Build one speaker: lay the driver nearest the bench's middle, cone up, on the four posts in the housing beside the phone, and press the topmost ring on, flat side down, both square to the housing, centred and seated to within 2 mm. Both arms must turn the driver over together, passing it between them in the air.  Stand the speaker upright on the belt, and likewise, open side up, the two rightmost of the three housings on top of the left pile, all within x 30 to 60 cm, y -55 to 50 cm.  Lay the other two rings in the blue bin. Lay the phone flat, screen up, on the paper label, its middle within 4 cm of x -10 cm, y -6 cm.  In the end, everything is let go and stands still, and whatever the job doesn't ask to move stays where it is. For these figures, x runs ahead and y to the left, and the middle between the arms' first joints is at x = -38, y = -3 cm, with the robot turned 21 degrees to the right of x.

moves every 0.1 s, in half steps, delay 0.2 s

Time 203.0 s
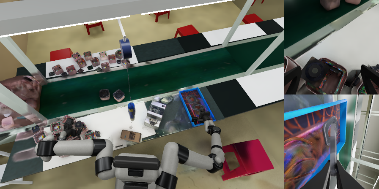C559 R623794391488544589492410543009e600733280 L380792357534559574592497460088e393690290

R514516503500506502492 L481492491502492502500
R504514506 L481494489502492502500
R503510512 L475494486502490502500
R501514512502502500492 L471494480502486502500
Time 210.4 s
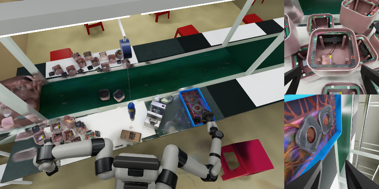C559 R628789387494542591496409542036e596747269 L345798325477556579596500527088e391695284

hold
hold
hold
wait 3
L501508508
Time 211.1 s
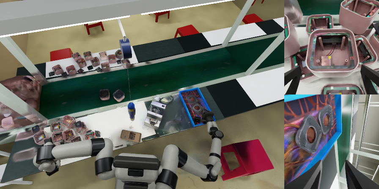C559 R628789387494542591496409542036e596747269 L345798325478556580596500527088e391695284

L497516518
L495518522
L495518514
L495516510
L496508506
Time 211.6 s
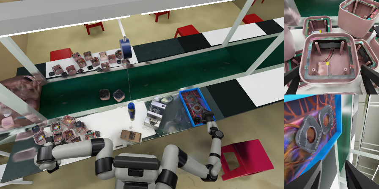C559 R628789387494542591496409542036e596747269 L345800330478556580596499527088e391697284

L498504498
L498502494498500500484
L498502496498500500484
L498502496498500500490
